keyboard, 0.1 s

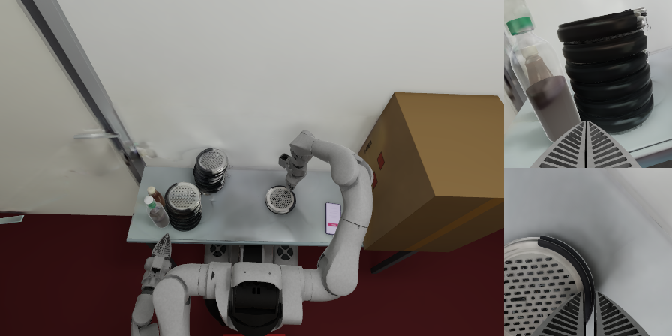R 227 1254 657, 1 100 0, 73 0 69, 11. L -343 1236 403, 5 28 96, 96 27 -12, 0. Camera 1295, 2 85 53, 100 -3 0

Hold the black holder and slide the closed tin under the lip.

R> x2 L> a17 f2 s1 q2 l3
